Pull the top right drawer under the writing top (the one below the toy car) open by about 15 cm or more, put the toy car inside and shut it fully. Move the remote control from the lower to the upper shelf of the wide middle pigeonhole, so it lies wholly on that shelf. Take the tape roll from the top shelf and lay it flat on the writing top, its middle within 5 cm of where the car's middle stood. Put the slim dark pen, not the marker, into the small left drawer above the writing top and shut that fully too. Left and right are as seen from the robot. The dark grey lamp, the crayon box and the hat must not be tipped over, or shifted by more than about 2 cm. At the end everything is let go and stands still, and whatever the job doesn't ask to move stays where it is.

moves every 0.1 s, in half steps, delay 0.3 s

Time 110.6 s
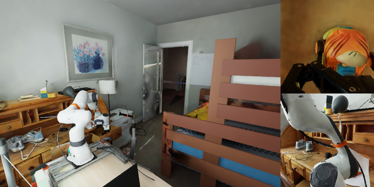C512 R384735663491595530543477587084e363585584

R506486511
R507486507
R507488503
R506490501
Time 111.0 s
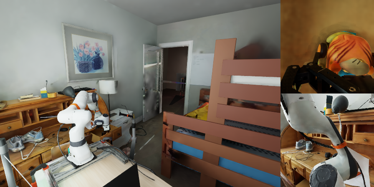C512 R384736662491595530543477587089e363586584

R504494497
R501472496
R501452494
R498414490
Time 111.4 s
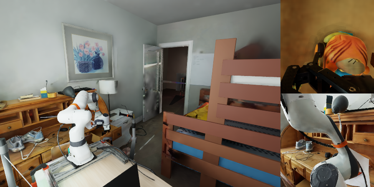C512 R385735664491595531544476587089e363585584

R495386487
R489356476496496501481
R483336464494496503481
R495348440491498508471
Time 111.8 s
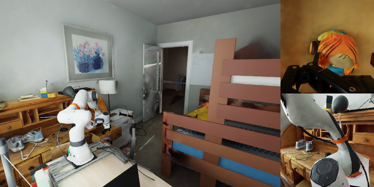C512 R386728665493594532545474585089e362580582

R507364417490500512481
R537414383486504523479
R563456358481506530489
R583486344480508536480
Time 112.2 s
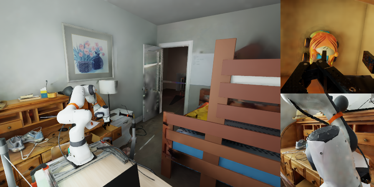C512 R387709666494594533545473585067e359566576

R593500342481508538490
R577526366486504533485
R559548391489502528494
R524588434493498520495
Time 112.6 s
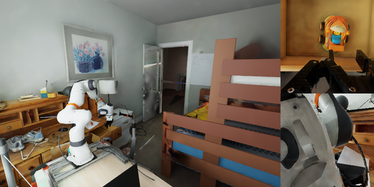C512 R398699647482595526554487583041e367552568

R500622469496496511500
R478620502499494504500
R466608525500492502500
R463574539502494500500
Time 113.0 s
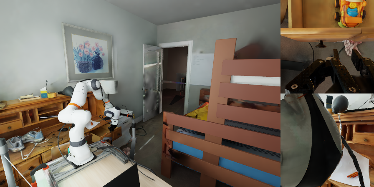C512 R409705630471593522559499580030e377552567

R464544547504494499500
R453522555506496499500
R442514562506498499500
R418512574507498503500
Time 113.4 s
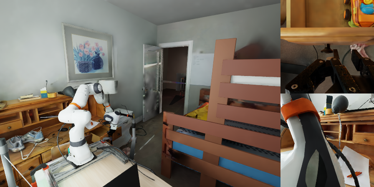C512 R404718630468592520558503581030e378561573

R389512592507500507500
R375512605508500511500
R369512608510500510500
R368512610510500510500
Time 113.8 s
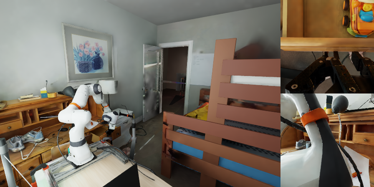C512 R397719636467592522557501582030e375563575

R368512610510500512500
R382514601508500511500
R395514591508500509500
R420514574505500505500
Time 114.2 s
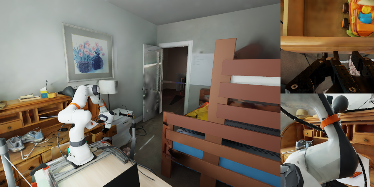C512 R380719648463589525557501582030e370565577

R440514558505500503500
R454514547
R459514542
R459514542
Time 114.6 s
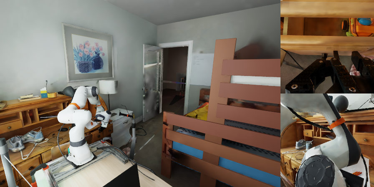C512 R366719658459587527556501583030e366569578

R453514543
R458514536
R467514531
R474514523
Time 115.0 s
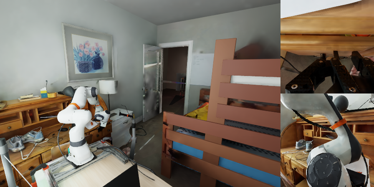C512 R362719661459587527557501582030e364571579

R477512520
R477512520
R477512520
R477512520
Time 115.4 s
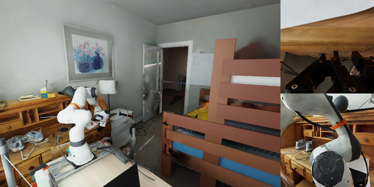C512 R360719663459587528557501582030e363572579

R477510519
R477508517
R474504515
R474502515
R474500515
R474500515
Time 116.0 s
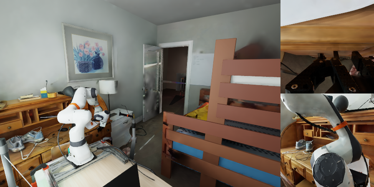C512 R361721664460587528557500582030e363572580

R486482501
R498462488
R508428466
R520392443
R507352417
R492328394
R469316378
R453316368496496503500
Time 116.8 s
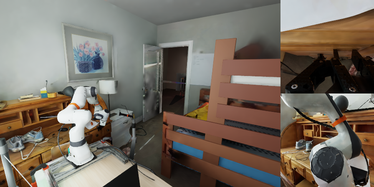C512 R361714664460587529558499581030e363567577

R445320366494498503500
R446326364494498501500
R449332367494498499500
R450336371496496499500
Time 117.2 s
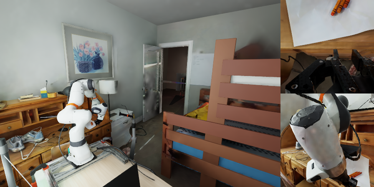C512 R356689655459586531558498582030e362547563

R444340376498494500500
R441344381498492502500
R436350386498488502500
R431354389499484504500
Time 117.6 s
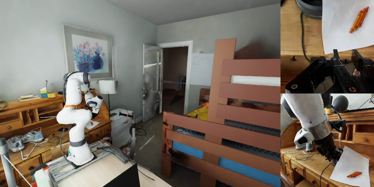C512 R346665643458586529556500583030e362531541

R419360393497480507500
R414366398497476507500
R407372405497472507500
R404378410499468506500
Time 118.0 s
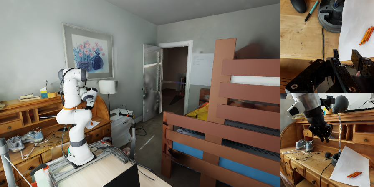C512 R334641632455585527551500586030e367523518

R399382417499466506500
R397382426499464506500
R392378433499462506500
R389376437497462507500
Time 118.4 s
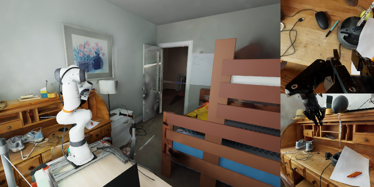C512 R317620622448583521538501593030e371521501

R384378446497460507500
R380382455499460504500
R379398474499464504500
R379412492498466502500
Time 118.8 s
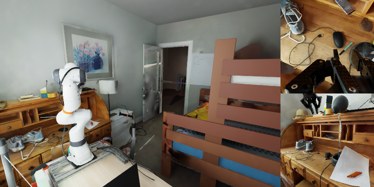C512 R298600612440579511519501598030e373522495

R381438518496470501504
R383454538494472501505
R372468566494474501507
R361476585494474501500
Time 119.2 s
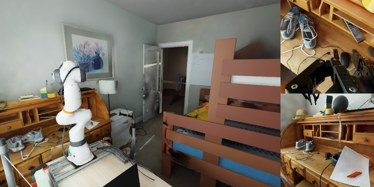C512 R280582607436577503503499600030e372522496

R368486591494478501500
R383496591494482501500
R406506585494488499500
R425510577496492499500
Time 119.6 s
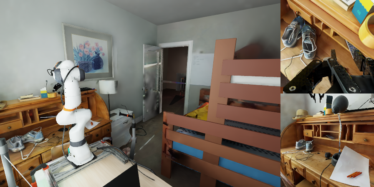C512 R259573614435575494489498599038e362522513

R440512570495496497500
R450512562495496497500
R470512544497498496500
R487512529497498494500
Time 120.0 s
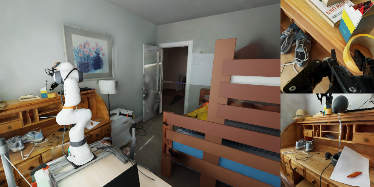C512 R245573624434574490484498599038e352526528

R501510514497498494500
R507508507497498494500
R511508504499498494500
R513510502499498494500
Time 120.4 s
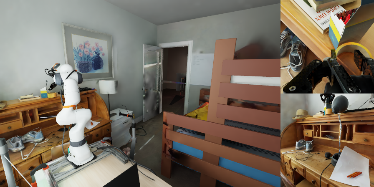C512 R237574631433574489483499599038e347531537

R513510504499498494500
R509508504
R507506505
R503502504
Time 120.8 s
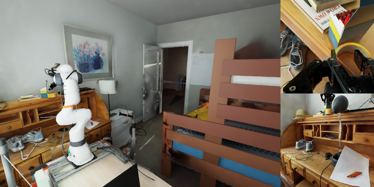C512 R237574631434574489482499598038e346532538

hold
hold
hold
hold
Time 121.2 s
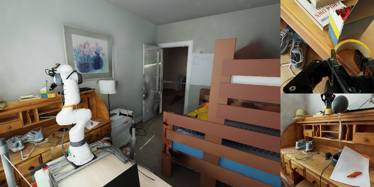C512 R238575632435575488482500598038e346532538

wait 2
R494512491499502504500
R488524482497502507500
R484536479498502509500
R479540475498502513500
R482538479500500512500
R488536482502500512500
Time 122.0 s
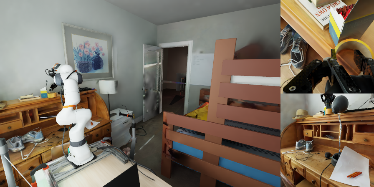C512 R238576631436575487482501598038e346532538

R494532487504500509500
R496530489504500509500
R496530489504500509500
R496530489504500509500
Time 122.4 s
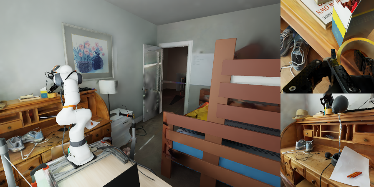C512 R236582630434574486482503598038e345532538

R494520491503502508500
R494510491505502507500
R494502491505502507500
R494498491506500509500
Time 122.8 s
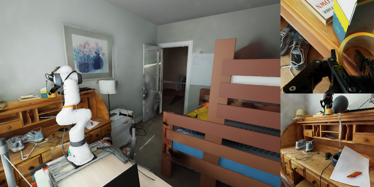C512 R236588629434574486482503598038e345532538

R496498491503500508500
R496498491503500508500
R498498490503500506500
R501498492
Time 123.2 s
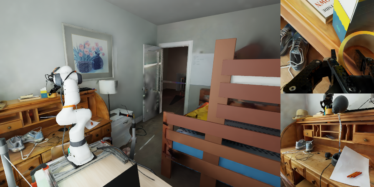C512 R236589629434574486482502598038e345532538

R501498494
hold
hold
hold
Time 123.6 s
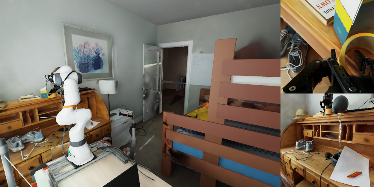C512 R235589629432572487482501598038e346531537

hold
hold
R498502502500500500462
R498502502500500500462
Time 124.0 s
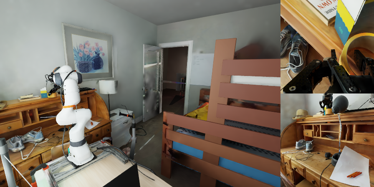C512 R236588628432572487482500598038e346531536

R498502502500500500465
R498502502500500500476
R498502502500500500486
R498502502500500500488
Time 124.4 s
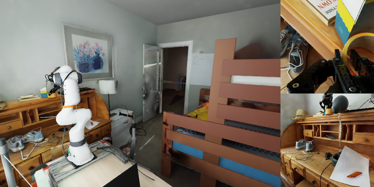C512 R236588628432572487482500598025e346531536

R498502502500500500488
R498502502500500500488
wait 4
R508484501
R518466499
R537454489
R555440478
R579442453
R599450431
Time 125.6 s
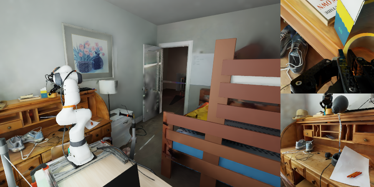C512 R236588628431572488482500598013e347530535

R620472413
R634490400
R653512390
R668530384
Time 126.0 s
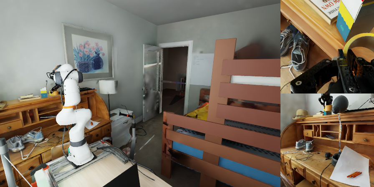C512 R242582627431572489483499599013e350528532

R669542389496502501490
R666546398498504502490
R658554420498510502490
R650558440498516502490
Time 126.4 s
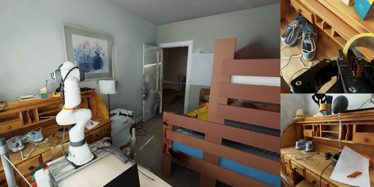C512 R263584615432573489483500599013e362523516

R646568473500526502490
R640576500501532504490
R635586526503540504490
R630590545500544502490
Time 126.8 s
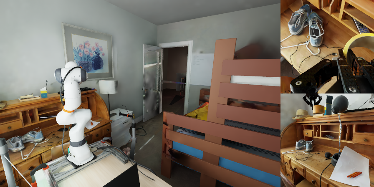C512 R286594607432573492489501599013e371521503

R626592556500546502490
R622590565500546502490
R621592571500546502490
R620594575500546500490
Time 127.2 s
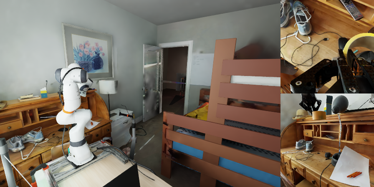C512 R307608613431572506510501599013e374522498

R615596580500544500490
R609596586500542500490
R597594594500538500490
R584592604500534500490
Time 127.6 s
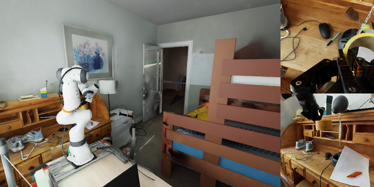C512 R326623624435572524535501594013e373521504

R567586622500530498490
R554584636500524498490
R534584650502518498490
R522584661502514500490
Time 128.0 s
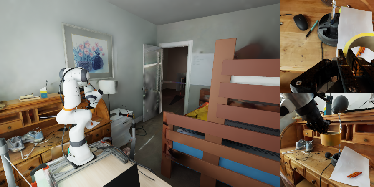C512 R341638635441572537554501584013e370523518

R503582670502508500490
R490582679
R477578683
R469576687
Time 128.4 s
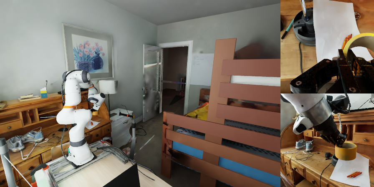C512 R346650654446572543564501577013e363529538

R467580685
R465584683499500506490
R466588655499500506490
R469590628499500506490
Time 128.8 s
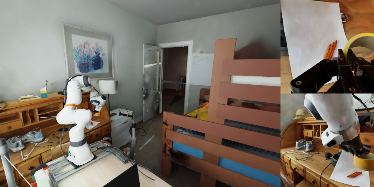C512 R344662677448573544564499577013e357543558

R469596597499500506490
R470600579499500508490
R477578561499502508490
R484554548501502508490
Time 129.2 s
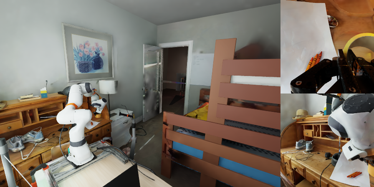C512 R340677696449574544564498577013e353562573

R491534538501502508490
R494522532503502508490
R497506527503502506490
R495502519
